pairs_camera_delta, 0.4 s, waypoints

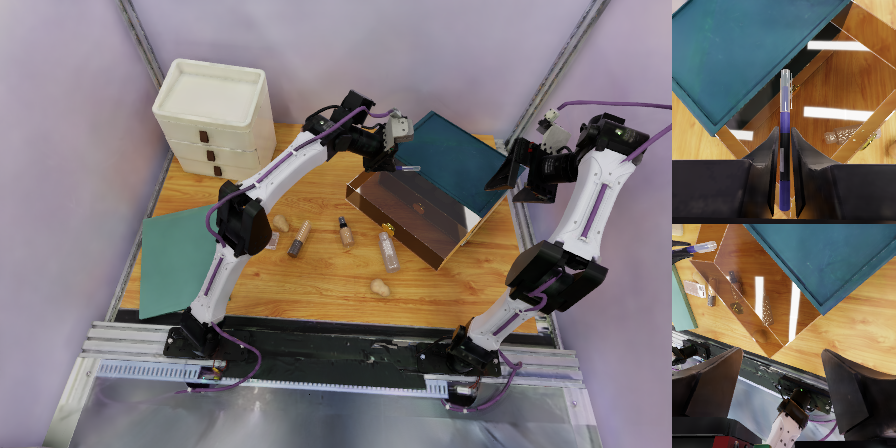R 375 -76 808, -44 -2 90, 87 25 44, 85. L 145 -148 915, 86 21 47, 1 90 -43, 10. Camera 949, 3 -51 -86

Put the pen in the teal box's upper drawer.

R: position x=+0 y=+0 z=+0 grip=+1 | L: position x=+65 y=+48 z=+9 rotation rx=+2.5 ry=+9.4 rz=+8.7 grip=-10
